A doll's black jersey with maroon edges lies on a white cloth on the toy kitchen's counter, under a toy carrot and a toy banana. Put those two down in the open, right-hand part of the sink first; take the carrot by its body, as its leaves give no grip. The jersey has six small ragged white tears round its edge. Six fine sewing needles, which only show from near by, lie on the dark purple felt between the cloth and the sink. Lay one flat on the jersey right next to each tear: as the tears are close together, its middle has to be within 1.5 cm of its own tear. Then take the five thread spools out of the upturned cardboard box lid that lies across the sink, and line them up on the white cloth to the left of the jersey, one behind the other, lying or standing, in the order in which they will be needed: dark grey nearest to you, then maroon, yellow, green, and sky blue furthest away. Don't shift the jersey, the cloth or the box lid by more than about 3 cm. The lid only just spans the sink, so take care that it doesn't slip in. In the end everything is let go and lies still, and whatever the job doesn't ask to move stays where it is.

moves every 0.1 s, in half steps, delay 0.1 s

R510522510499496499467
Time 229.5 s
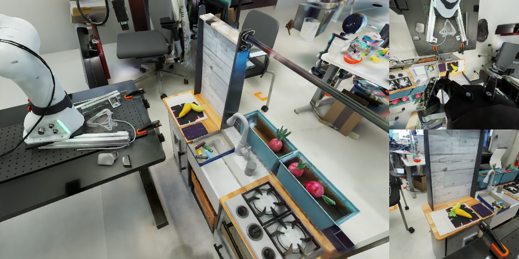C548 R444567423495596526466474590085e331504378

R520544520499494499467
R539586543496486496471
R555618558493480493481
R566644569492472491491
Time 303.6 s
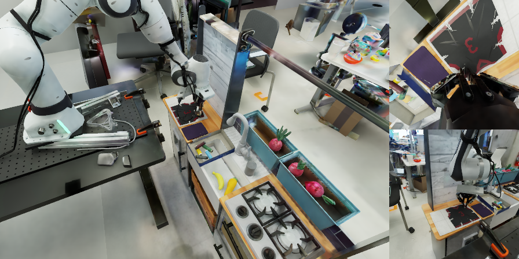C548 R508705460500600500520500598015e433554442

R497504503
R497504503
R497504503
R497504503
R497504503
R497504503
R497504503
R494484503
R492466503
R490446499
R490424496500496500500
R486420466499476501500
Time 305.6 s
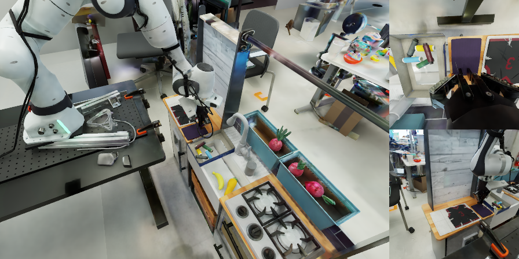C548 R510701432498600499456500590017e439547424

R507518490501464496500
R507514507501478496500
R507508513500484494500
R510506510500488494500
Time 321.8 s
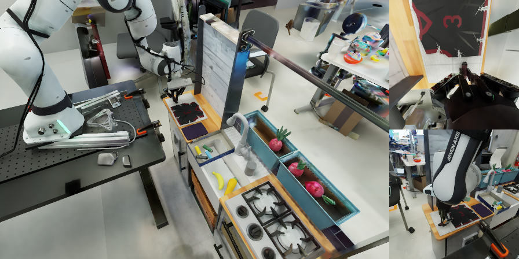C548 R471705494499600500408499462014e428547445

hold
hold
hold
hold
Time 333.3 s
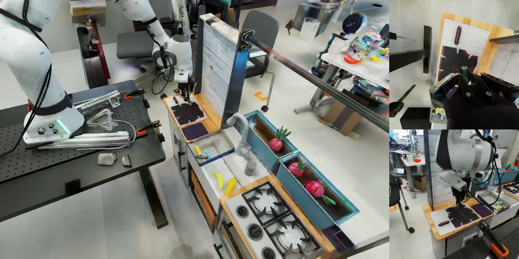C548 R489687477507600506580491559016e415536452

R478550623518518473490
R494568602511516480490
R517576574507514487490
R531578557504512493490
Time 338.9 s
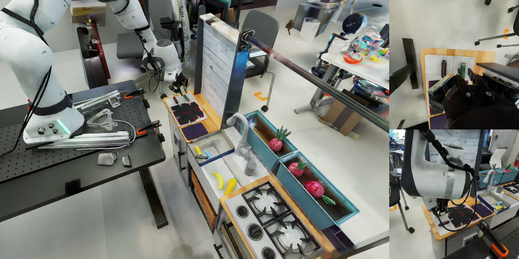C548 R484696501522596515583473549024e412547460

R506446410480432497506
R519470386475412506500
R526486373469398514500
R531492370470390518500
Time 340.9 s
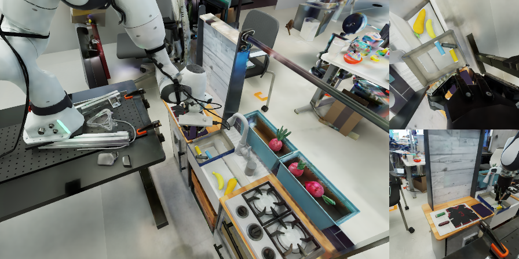C548 R499689408497600497400497496030e436531400

R552552465509438494500
R550570490509458494500
R548580506509472494500
R548578514507482493500
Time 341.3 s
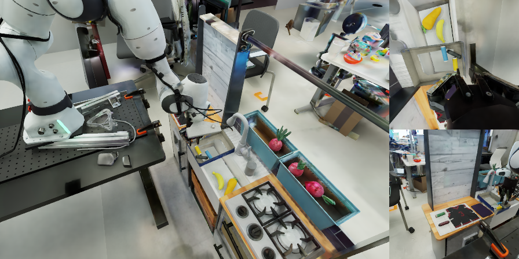C548 R500693399496600496406495467030e438534392

R549572519509488492500
R551562517509492489500
R551554517509494489500
R551544514507494487500
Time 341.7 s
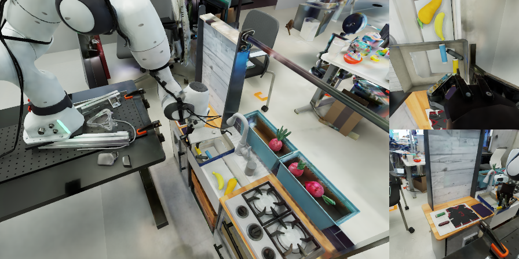C548 R500701399495600497407494464030e441541391

R549538510506496489500
R547532507506496489500
R544528504506496489500
R544524504506496489500
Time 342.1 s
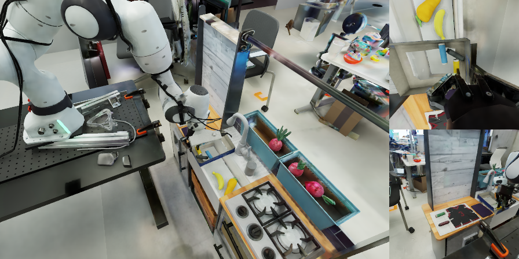C548 R501704399495600497407494463030e442544391

R544524504506496489500
R544524504506496489500
R544524504506496489500
R542524506506496489500
R538524507506496489500
R535524507506496492500
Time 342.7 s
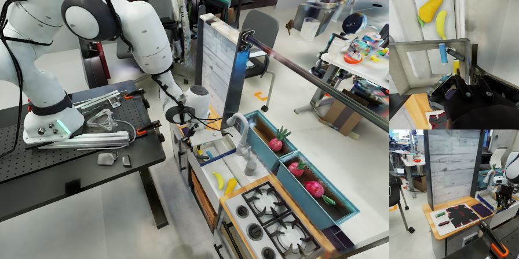C548 R502704399496600497407495463030e442544391

R535524507506496492500
R516496504506498492500
R494466500506498492500
R494444500506498492500
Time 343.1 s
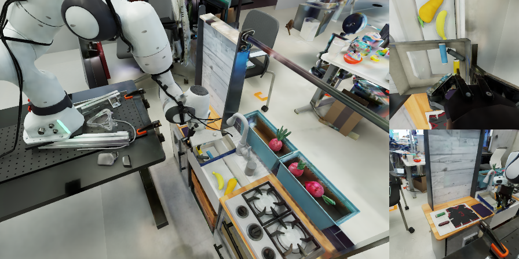C548 R502704399496600498407495463030e442543391

R497422500506498492500
R511432506504496493500
R523452514504496493500
R530492518504496496500
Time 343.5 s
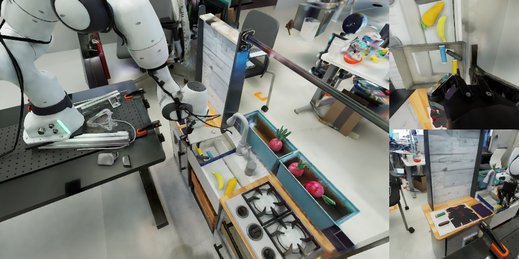C548 R501698398498600498407497463030e440539390

R534526523506496497500
R534542520504496499500
R535554518
R532554516
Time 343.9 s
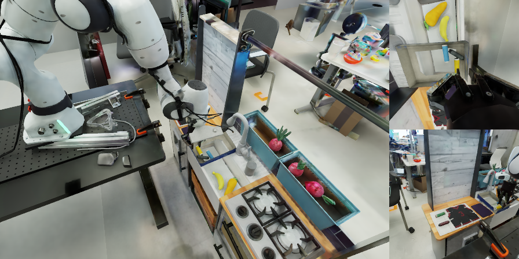C548 R503699399499600498407498462030e440539390

R531550514
R531540511
R531542511504498496500
R528544511503498494500
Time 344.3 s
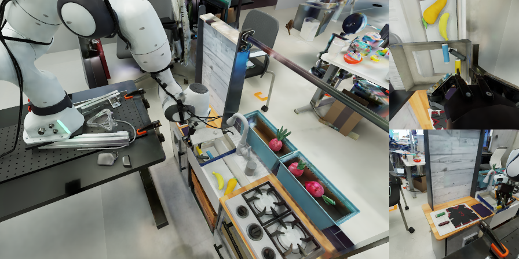C548 R503701399498600498408497462030e441542390

R528546511503498494500
R528546511503498494500
R528546511504498496500
R528546511504498496500
R528546511504498496500
R528546511504498496500
R528546511504498496500
R528546511504498496500
R528546511504498496500
R513506507504498496500
R497466500504498496500
R503456503504498496500
R508446506504498496500
R518456510504496496500
R523470514504496496500
R521500516
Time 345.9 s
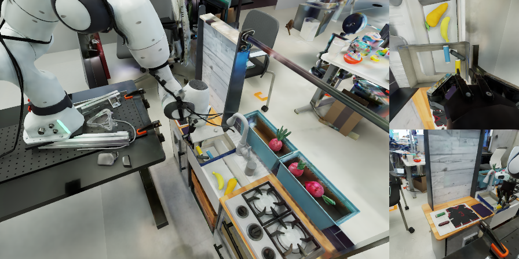C548 R504697399499600498407498462030e440539390

R520526514
R520540514
R521552513
R524552513
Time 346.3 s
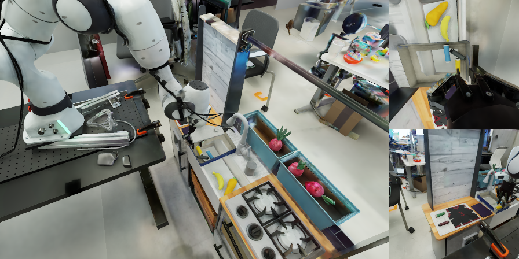C548 R503699399498600498408498462030e440540390

R528548511504496496500
R531538511503496494500
R531542511503496494500
R531544511503496494500
R530546510503496494500
R530546510503496494500
R530546510503498494500
R530546510503498494500
R530546510503498494500
R530546510503498494500
R530546510503498494500
R530546510503498494500
R530546510503498494500
R530528510503498494500
R530508510503498494500
R530500510503498494500
R530490510503498494500
R530490510503498494500
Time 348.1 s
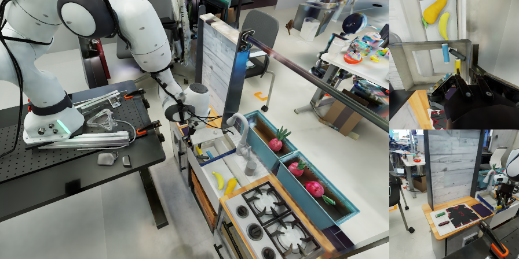C548 R503701399498600498408497462030e442542390

R527492510504498496500
R523492511504498496500
R523494511504498496500
R521494513
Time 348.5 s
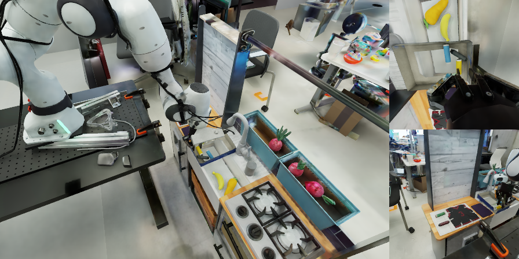C548 R504701399498600498408498462030e442542390

R521494513
R518494510
R513498507
R506500503
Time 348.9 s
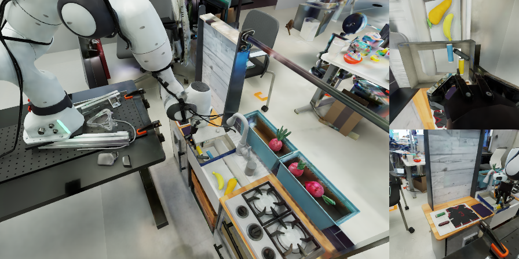C548 R506700400499600499408499461030e442542390

hold
hold
hold
R500504503
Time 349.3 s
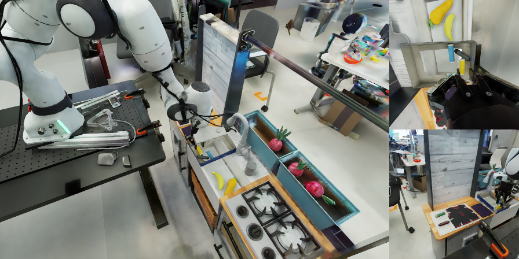C548 R507700400500600500408500460030e441542390

R500504503
R500504503
hold
hold
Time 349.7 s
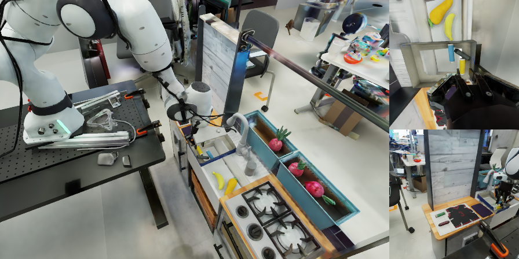C548 R506700401500600500408500461030e441542390

hold
hold
hold
hold
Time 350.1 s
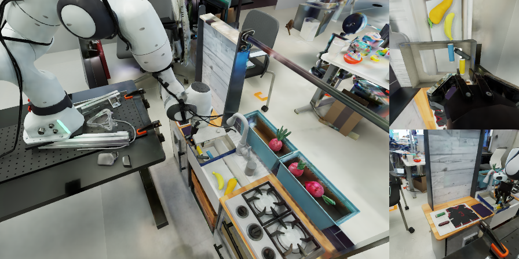C548 R506700401500600500408500461030e442542390

R508502500
R514504500
R513512501
R510520501
R504528501
R501532501
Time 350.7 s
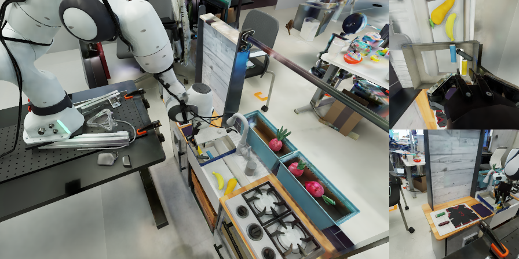C548 R508701401500600501408501461030e442544390

R501530501
R503528500
R501522499
R501516496
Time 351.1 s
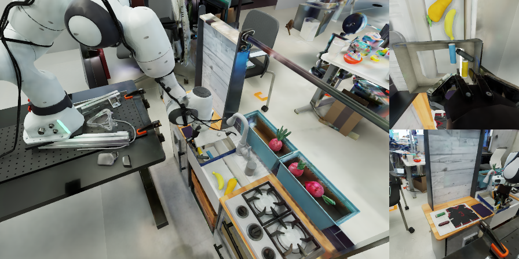C548 R508706401500600501408500461030e443547389

R501510496
R503504494
R503502494
R503500494
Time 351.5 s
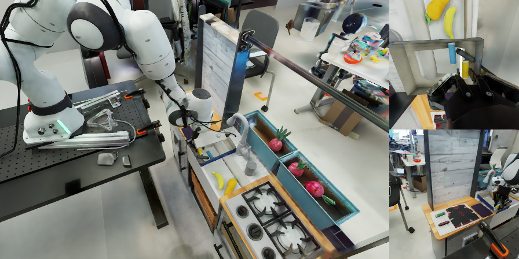C548 R507707401500600501408500461030e444549389

R501502496
hold
hold
hold
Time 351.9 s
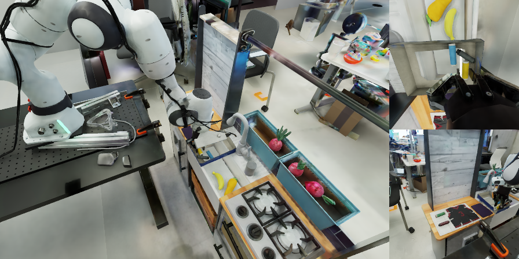C548 R508707401500600500408500461030e444549390

hold
hold
hold
R500500500500502500470
R500498500500502500470
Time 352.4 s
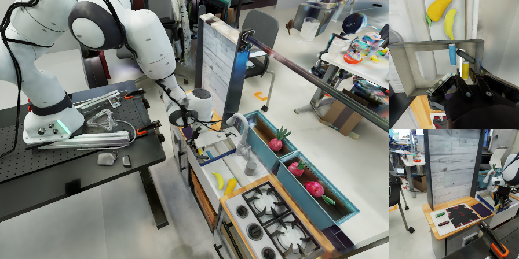C548 R508707401500600500408500460028e444549390

R500498500500502500474
R500498500500502500483
R500500500500502500484
R500500500500502500484
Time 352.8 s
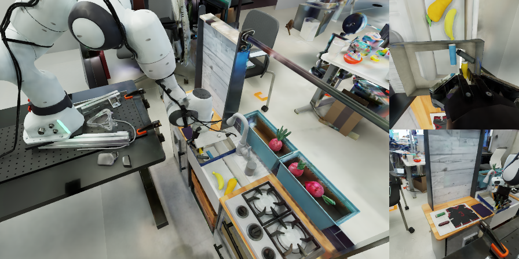C548 R508707401500600500408500461016e444549390

hold
hold
hold
hold
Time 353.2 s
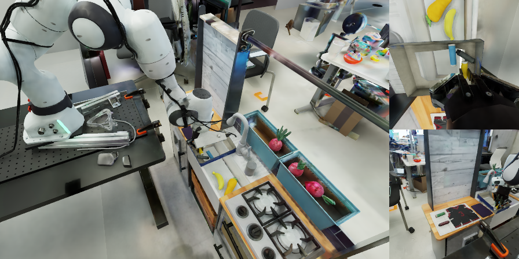C548 R508707401500600500408500461016e444549390

R497494500
R494488500
R494472500
R493456499
R492428500
R489404500
R479392507
R467390515
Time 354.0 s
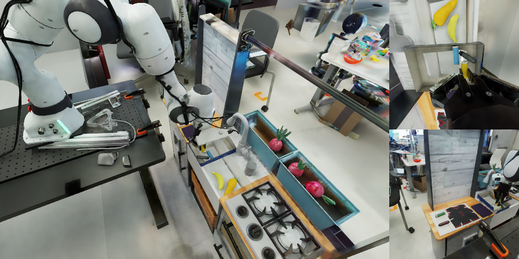C548 R511701401503600500408502461016e443545391

R453410549500500508490
R440430582500500508490
R428454623500500508490
R420468652500500508490
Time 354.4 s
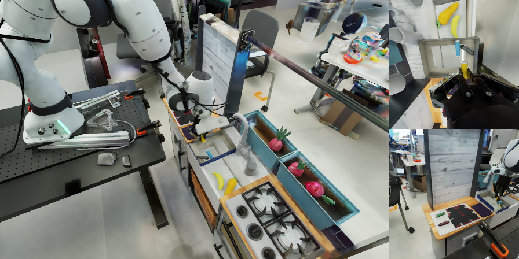C548 R509691408503600500408503461016e439536394

R419474668499500507490
R420474672
R425474668
R430474662
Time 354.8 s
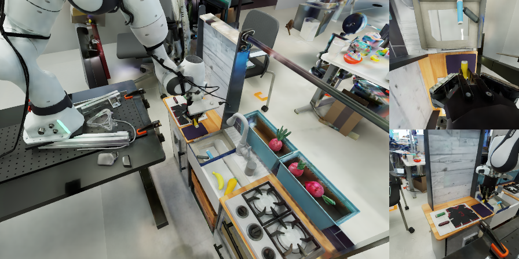C548 R500690435501600501408501461016e437533407

R433474657
R436474654
R440476653
R444476654496500501490
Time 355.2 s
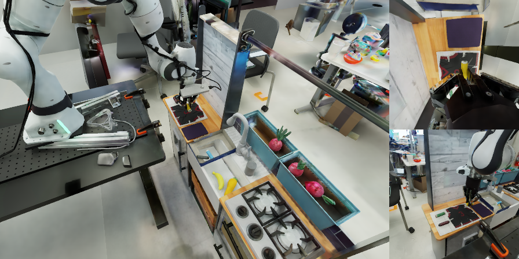C548 R491688462501600502408502461016e433533421

R450500648494500503490
R453524643494500503490
R463550619494500503490
R473572598494502503490
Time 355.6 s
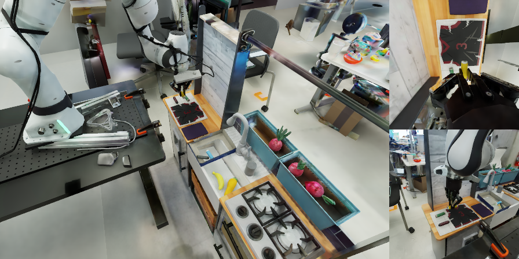C548 R482687487502600502408502460016e429535433

R487576561494502503490
R497572537494502503490
R506558514496502504490
R510546504
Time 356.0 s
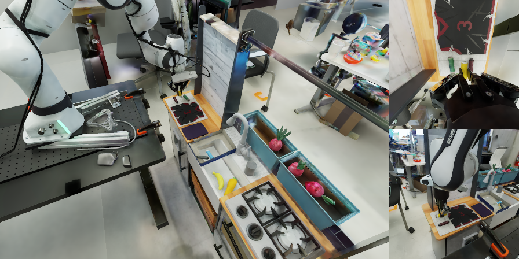C548 R478697498501600501408502460016e429544442

R508532500
R506524500
R503518500
R501514499
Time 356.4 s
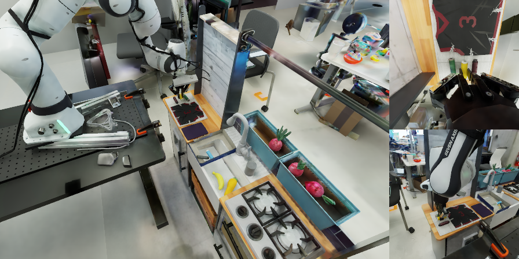C548 R479703498501600500408501461016e430549443

R500512497
R500512497
R500508497
R500506497
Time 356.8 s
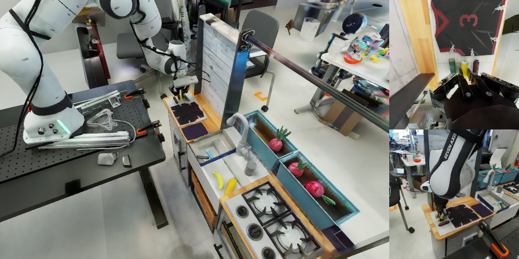C548 R479704498501600500408501461016e431551444

hold
hold
hold
hold
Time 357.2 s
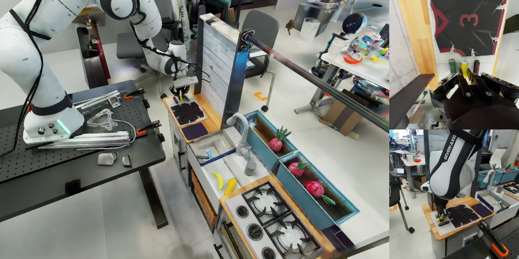C548 R480705498501600500408501461016e431551444

hold
hold
hold
hold
